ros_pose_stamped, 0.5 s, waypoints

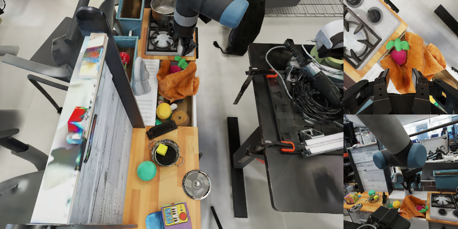R 612 -145 253, 9 -11 -99, -71 69 -14, 40. Camera 600 450 886, 3 -44 -90, -100 -7 0
pose: {position: {x: 0.6116, y: -0.1451, z: 0.2527}, orientation: {x: -0.388, y: 0.919, z: -0.068, w: 0.020}}
gripper: {position: 0.0397}

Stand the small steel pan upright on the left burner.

pose: {position: {x: 0.6046, y: 0.0998, z: 0.2398}, orientation: {x: -0.168, y: 0.982, z: -0.085, w: 0.012}}
gripper: {position: 0.0447}
